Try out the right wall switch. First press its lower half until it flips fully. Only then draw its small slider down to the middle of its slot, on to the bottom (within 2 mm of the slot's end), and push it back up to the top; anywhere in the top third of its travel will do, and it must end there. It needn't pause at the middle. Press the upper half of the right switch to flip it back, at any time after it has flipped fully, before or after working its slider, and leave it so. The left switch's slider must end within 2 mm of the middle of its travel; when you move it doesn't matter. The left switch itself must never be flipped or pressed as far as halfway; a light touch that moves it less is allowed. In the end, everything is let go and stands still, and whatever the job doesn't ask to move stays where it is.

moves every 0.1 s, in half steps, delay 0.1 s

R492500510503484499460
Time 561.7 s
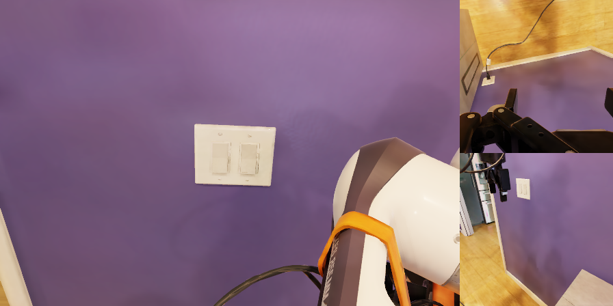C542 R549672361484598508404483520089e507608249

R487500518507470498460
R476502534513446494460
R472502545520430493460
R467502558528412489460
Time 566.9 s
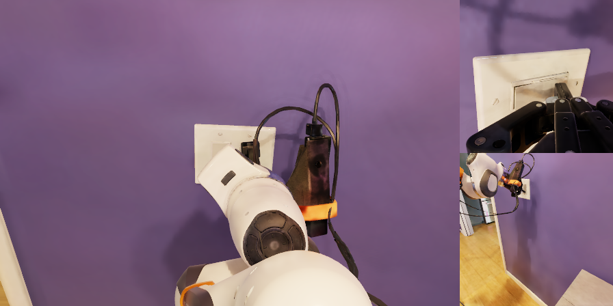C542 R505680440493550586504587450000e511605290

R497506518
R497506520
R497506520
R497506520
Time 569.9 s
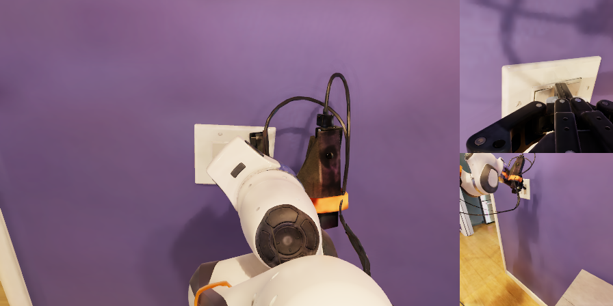C542 R508674439493548588504588452000e514604287

R500504489
R500504489
R500500489
R499498491
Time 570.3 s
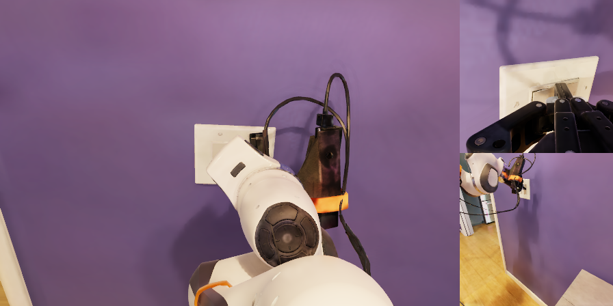C542 R508674439493550587504587451000e514604286

R498498493
R500502494
R500504496
R500506496
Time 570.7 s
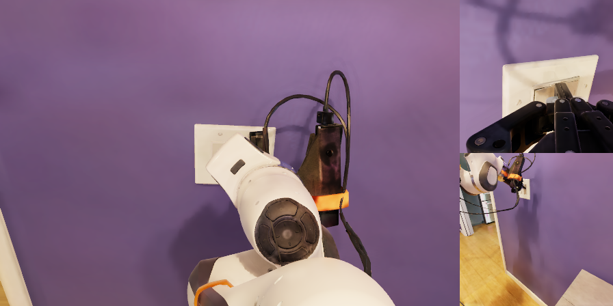C542 R508673438493550586504587450000e515604285

R500506496
R499504497
hold
hold
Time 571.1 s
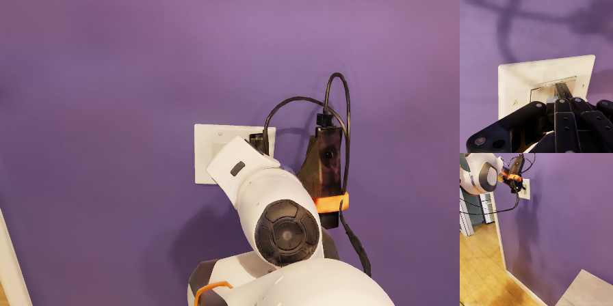C542 R508674438493551586504586450000e515604285

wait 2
R500498504
R499498508
R499498513
R501498515
R501496515
R501496515
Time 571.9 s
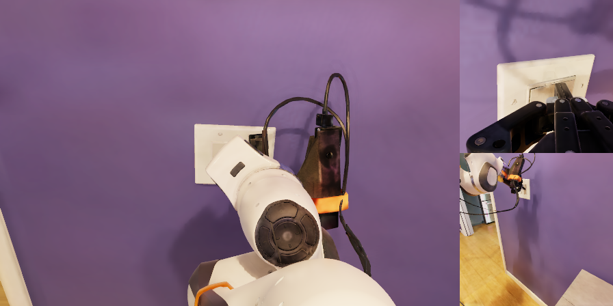C542 R508674438493551586505586450000e515604285

R501496515
R501496515
R501496515
R501496515
R501500513
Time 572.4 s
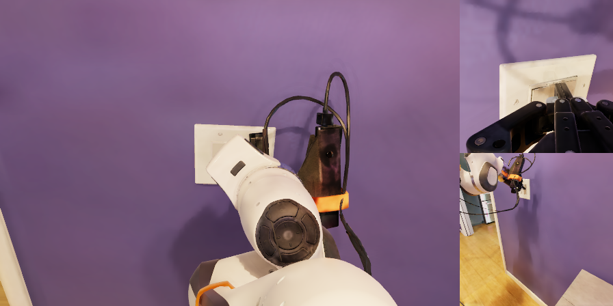C542 R508673438493550586504587450000e515604285

R500502511
R501504509
R500502504
hold
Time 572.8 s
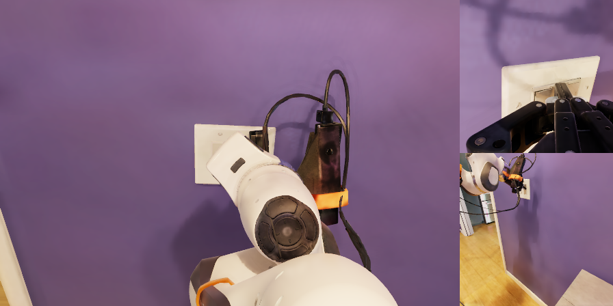C542 R508674439493550586504586450000e515604286

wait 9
R500502504
R500506504
R500512504
R500516504
R500520504
R500520504
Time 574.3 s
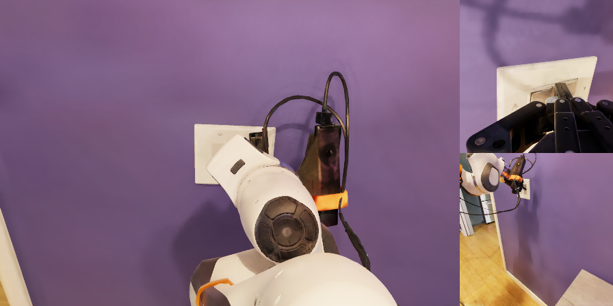C542 R508676439493551586505586449000e514604287

R500518504
R500516504
R500510504
R500504504
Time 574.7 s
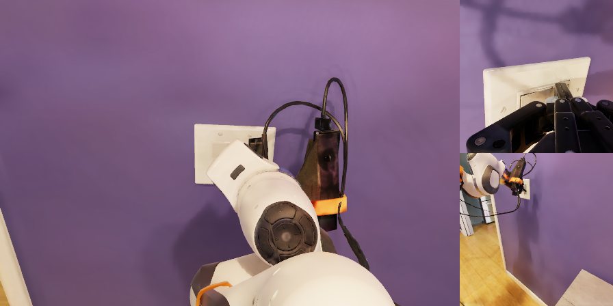C542 R508678439493551585505586449000e514604288

R500502504
R500502504
R500502504
R500502504
R500502504
R500502504
R500502504
R500502504
R500502504
R500502504
R500502504
R500496506
R499490508
R499484508
R499476508
R502470507
R502464507
R502460507
R502460507
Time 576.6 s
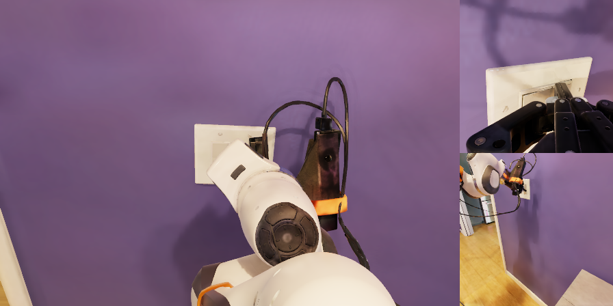C542 R508676439493550586505586450000e514604288

R502464507
R502466507
R502472507
R502478507
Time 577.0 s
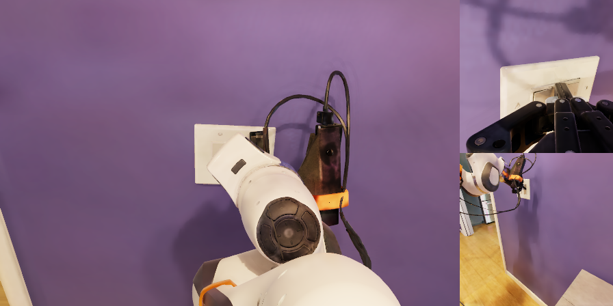C542 R508674439493550586504587450000e515604286

R497480486
R495482464
R490484470
R486486475
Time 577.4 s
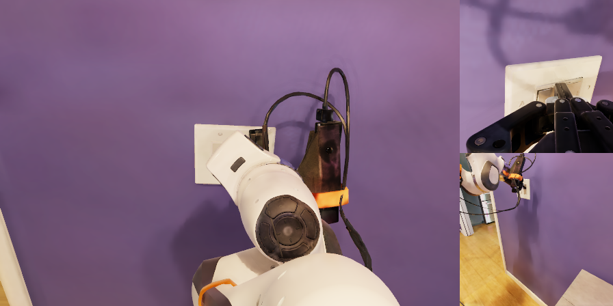C542 R507672439493549587505587451000e515604286

R489496483
R492502488
R497506490
R502508494
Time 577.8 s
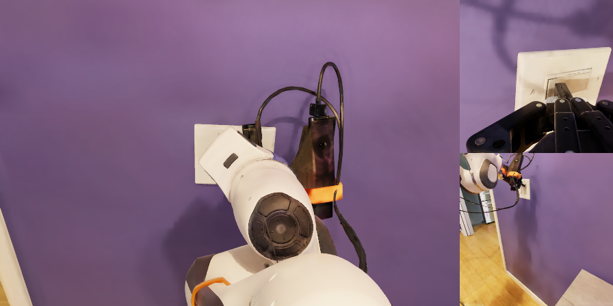C542 R505670440492548587505588452000e514604285

R504510495495504502500
R504510495495504502500
R504512495495504502500
R503512497495504502500
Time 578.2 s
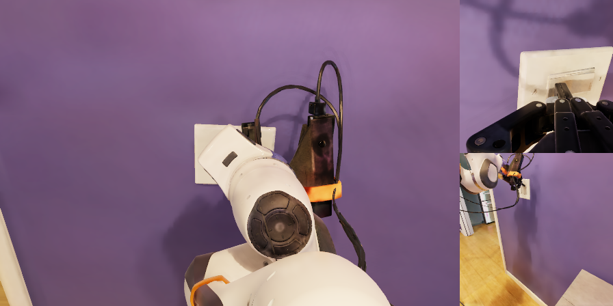C542 R505670440492548587505588452000e513604285

R504512500
R504512501
R504512501
R505512504
R505512504
R505512504
R505512504
R505512504
R505512504
R505512504
R505512504
R505512504
R505512504
R505512504
R505512504
R505512504
R505512504
R501512481
R495514457
R485516460
R476520463
R472522468
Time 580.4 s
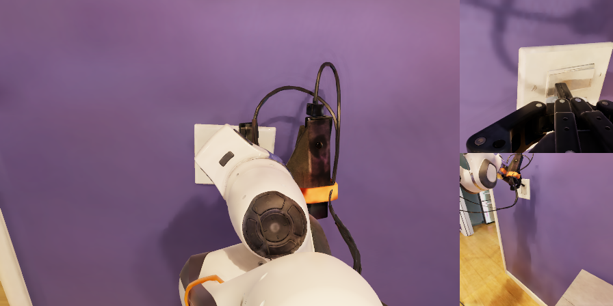C542 R503670440492548587503587452000e512604285

R472522472
R479524477
R486524482
R494524483498500495500
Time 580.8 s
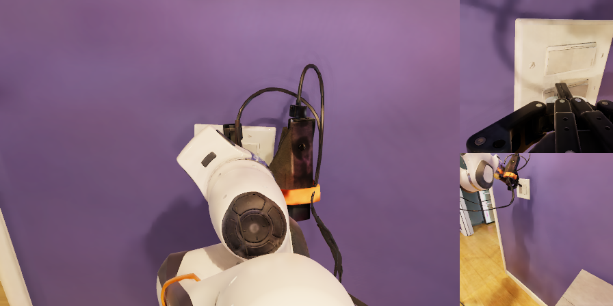C542 R497671440492549587502587451000e509604285

R499522485
R503518486
R505514487
R505512487
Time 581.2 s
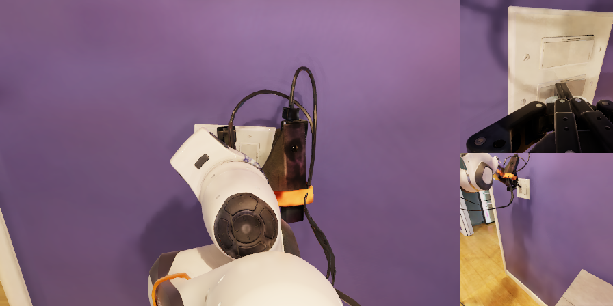C542 R496672440492550586503587451000e508604286

R505510487
R508508486
R508508486
R509508486
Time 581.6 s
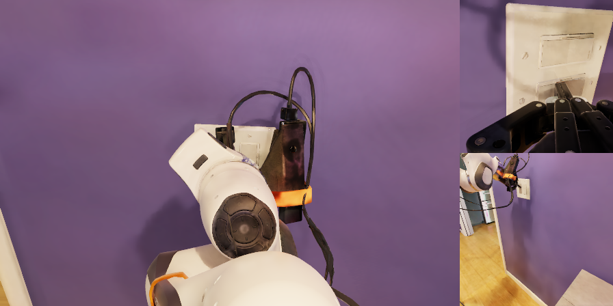C542 R495673440492550586503587451000e507604286

R509508486
R508510486
R506510485
R506508485
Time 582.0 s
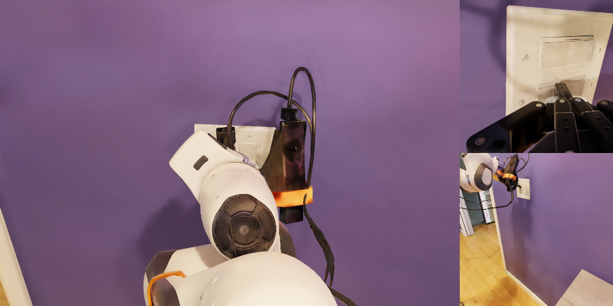C542 R496673440493549587504587451000e507604286

R502504488
R499498491
R498494493
R498494493
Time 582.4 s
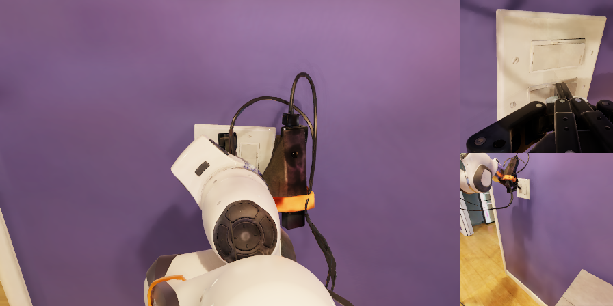C542 R496674439493550587504587451000e507604286

R500496496
hold
hold
hold
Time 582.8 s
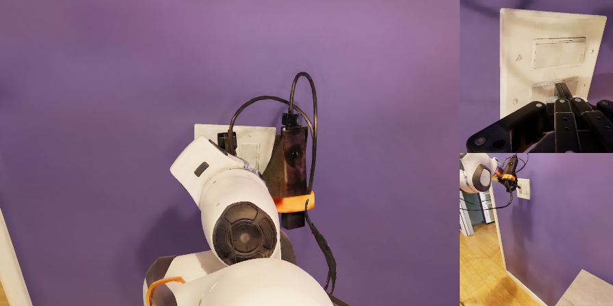C542 R496673438493549587505587451000e507604285

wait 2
R500502506
R498502510
R499502513
R500502517
R500502517
R500502517
R500502517
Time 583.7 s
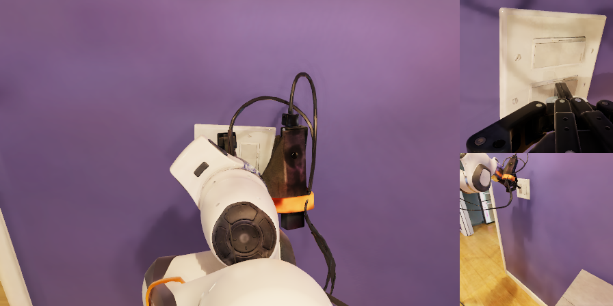C542 R496673438493549587504587451000e506604285

R500502517
R502502518
R501502515
R501502513
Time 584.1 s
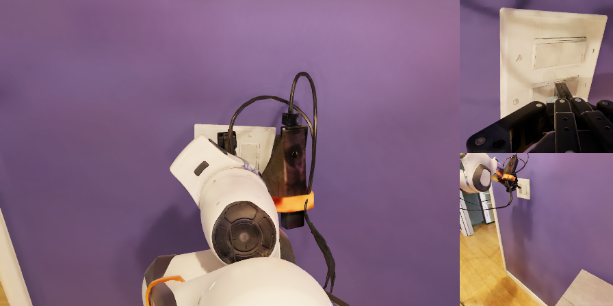C542 R496673439493549587504587451000e506604286

R501502509
R500500504
hold
hold
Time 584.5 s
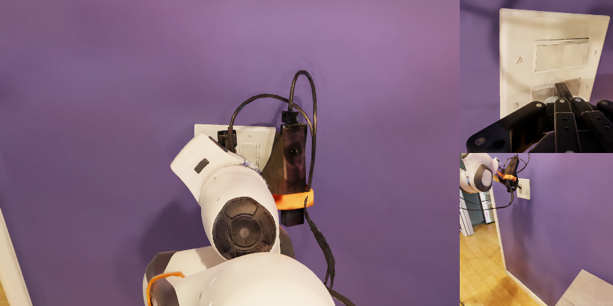C542 R496674440493550586505587450000e507604287

R501496503
R499496502
R501496503
R499496502
R499496502
R499496502
R499496502
R501498503
R501502503
R501504503
R501508503
R501510503
R501514503
R501512503
R501508503
R501506503
R501504503
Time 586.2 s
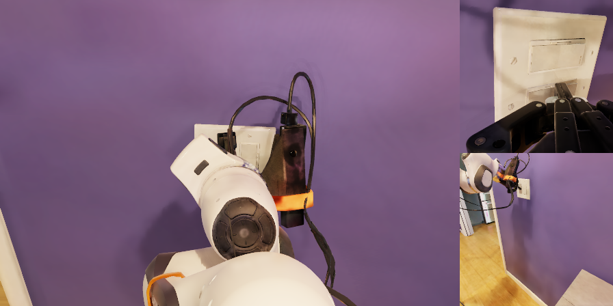C542 R496675440493551586505586450000e507604287

R501504503
R501504503
R501502503
R501502503
R500502504
R501502503
R501502503
R501502503
R501502503
R501504503
R501506503
R501506503
R501504503
R501504503
R501502503
R501502503
R501502503
R501502503
R501502503
R501502503
R501502503
R501502503
R501502503
R501502503
R500502472
R499500440
R498494420502502501540
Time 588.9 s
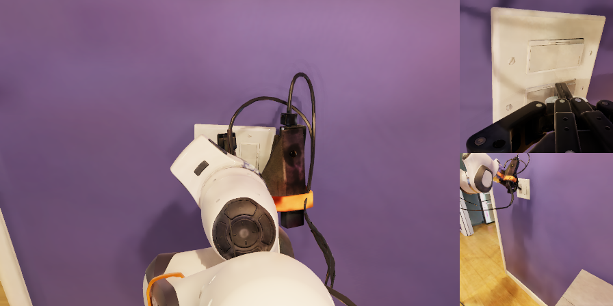C542 R496676439493551586505586449000e506604286

R497486401502502501540
R496480398503502503540
R495480400501502503540
R497486413500502504540
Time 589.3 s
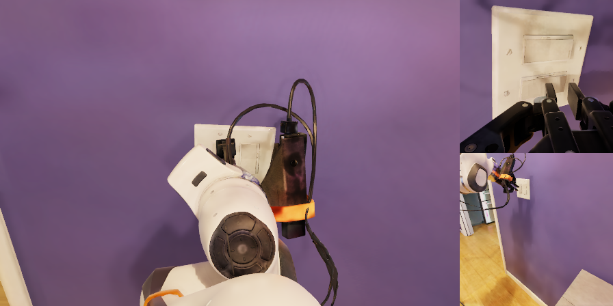C542 R496673431494550587506587451029e506603279

R499492425499502504540
R499500440499502504540
R499506452499502504540
R498510461498500506532
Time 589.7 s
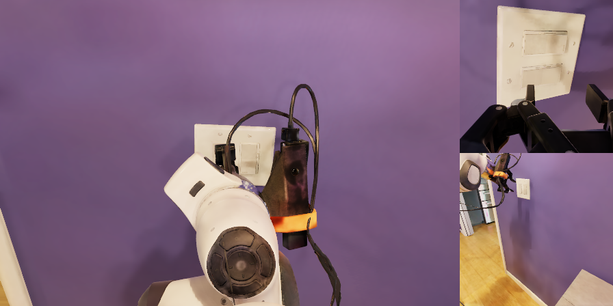C542 R496670426494549587506587451066e506603272

R498512465498500506523
R497512469498500506514
R497510469
R495508473
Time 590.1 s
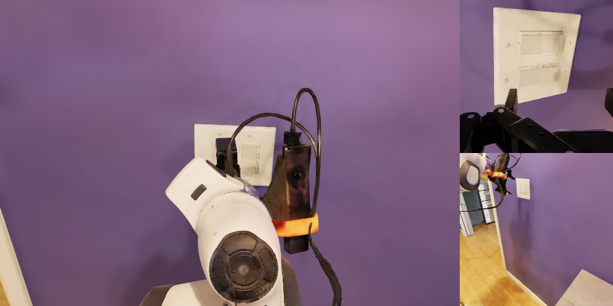C542 R496672425493550587505587451089e506603270

R498502478
R499500487
R500498496
hold
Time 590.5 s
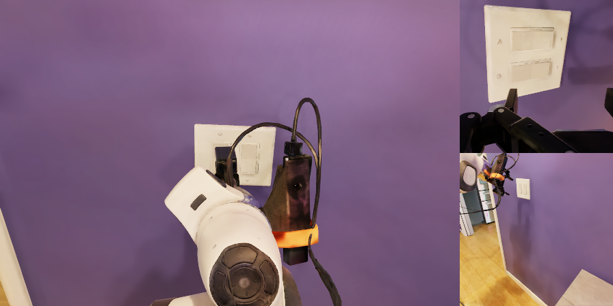C542 R496672421493550586504587450089e507604268

R500500504
R500500506
R500500506
R500500506
R500500506
R500500506
R500500506
R500500506
R500500506
R500500506
R500500506
hold
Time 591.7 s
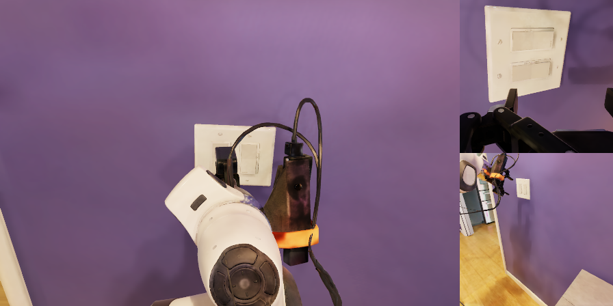C542 R496672422493550586504587450089e507604268

hold
hold
hold
hold
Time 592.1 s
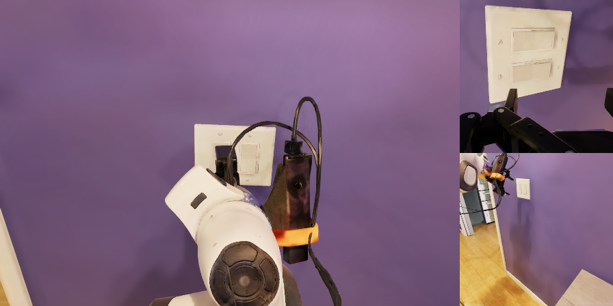C542 R496672422493550586504587450089e507604268

hold
hold
hold
hold
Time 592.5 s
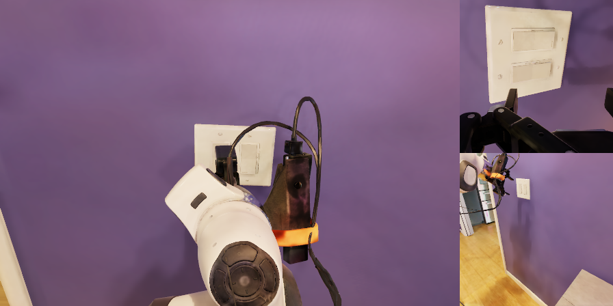C542 R496672422493550586504587450089e507604268

done
